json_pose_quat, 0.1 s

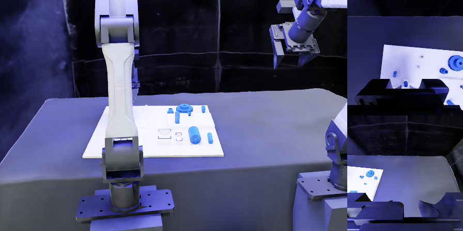R 330 -249 209, 70 0 -71, -1 -100 -1, 74. L 452 237 64, 39 -2 -92, -3 -100 1, 24. Camera -576 231 441, 92 -13 -38, -14 -99 0
{"right": {"position": [0.330, -0.249, 0.209], "rotation": [0.002, -0.926, 0.004, -0.378], "gripper": 0.074}, "left": {"position": [0.452, 0.237, 0.064], "rotation": [0.007, 0.980, -0.014, 0.198], "gripper": 0.024}}

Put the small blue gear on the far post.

{"right": {"position": [0.330, -0.249, 0.208]}, "left": {"position": [0.461, 0.259, 0.082], "rotation": [0.000, 0.983, 0.020, 0.184]}}
